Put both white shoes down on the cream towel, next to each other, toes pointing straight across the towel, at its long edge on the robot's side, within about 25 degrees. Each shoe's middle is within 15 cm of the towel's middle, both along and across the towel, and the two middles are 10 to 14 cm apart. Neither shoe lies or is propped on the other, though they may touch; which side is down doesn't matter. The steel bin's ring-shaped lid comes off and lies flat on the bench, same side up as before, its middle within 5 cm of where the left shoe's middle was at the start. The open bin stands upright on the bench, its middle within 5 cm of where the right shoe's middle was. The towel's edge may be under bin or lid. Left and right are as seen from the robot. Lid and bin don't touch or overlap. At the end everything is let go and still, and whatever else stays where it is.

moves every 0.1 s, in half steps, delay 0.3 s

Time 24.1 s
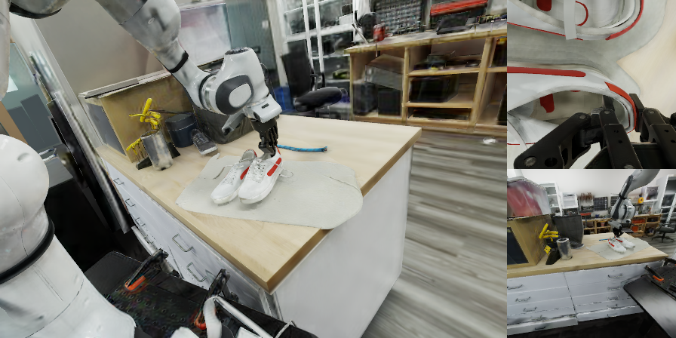C528 R497596446511597521536476590021e432463362

R509516504501500498526
R511512506501498498526
R510512507501498498517
R506490499501498498508
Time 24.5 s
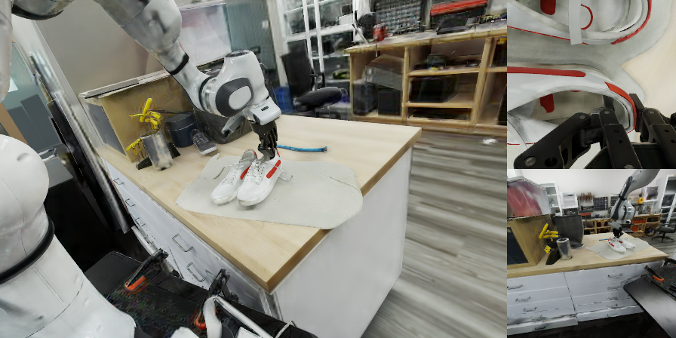C528 R497598446510597521536477590030e433464363

R500468493
R487428488501496498500
R473390482500492497500
R441362488496472499500
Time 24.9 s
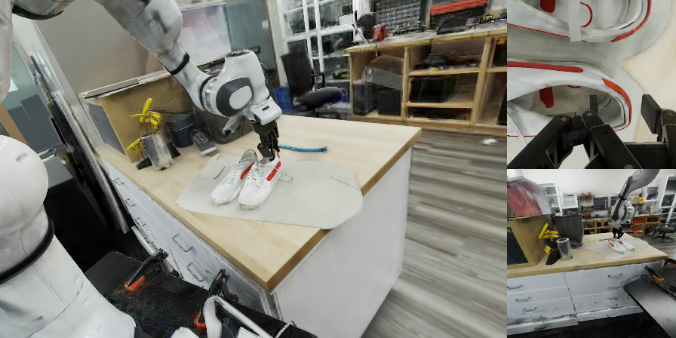C528 R497597446510597521536477590047e432462361

R414344497493452500500
R380356512490430500500
R363374519488416499500
R345414528487402498500
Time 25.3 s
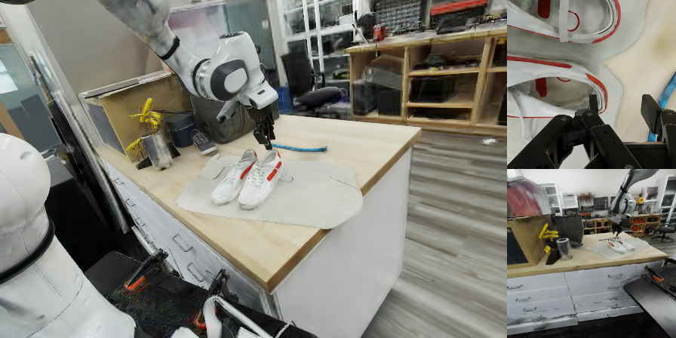C528 R494584448509597524529475592047e430457356

R338446535485392496500
R338470545485386493495
R343484554487384490495
R347488559488384489495
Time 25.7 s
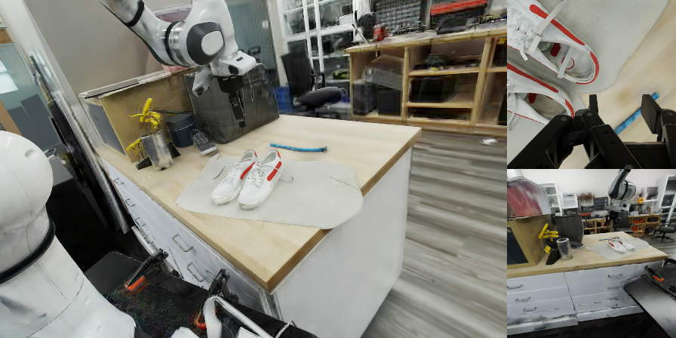C528 R473564454498597522488478597047e424449346

R350492565490384487500
R354496570491384486500
R356498574492384484500
R358500578493384482500
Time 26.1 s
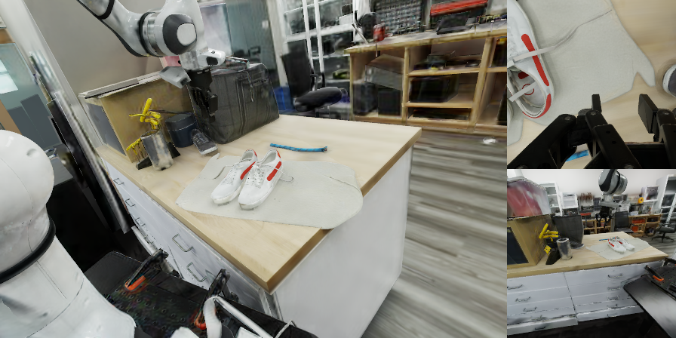C528 R445558462488598514435481574041e421449347

R358502581493384482500
R356506584496384482494
R356508587498384483494
R355518588501386483495
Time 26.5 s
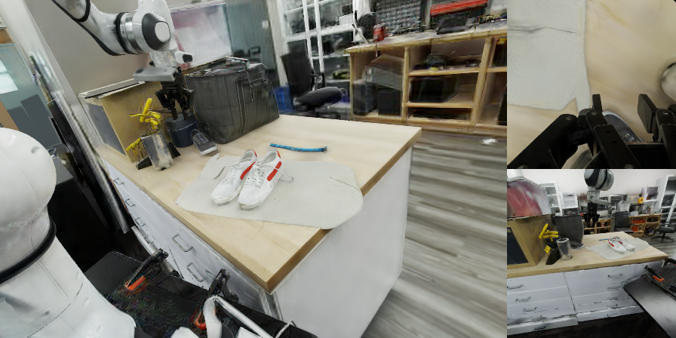C528 R419555471487599505404486524040e417453354

R355524591502386481500
R362532589503390482500
R368540588505396484500
R400540575505418486500
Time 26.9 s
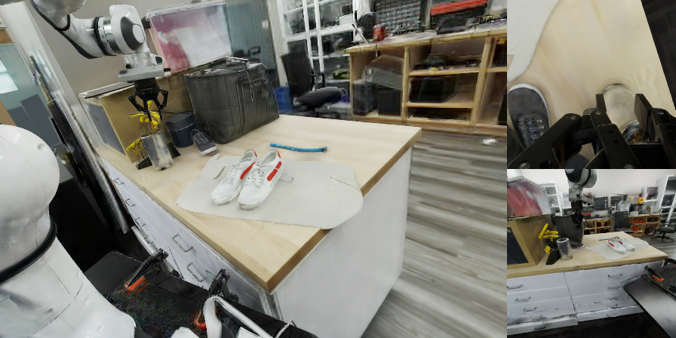C528 R394553481491600500407491465034e411461364

R430540565504438488500
R470532550503464490500
R495522536502482491500
R509516527503492492500
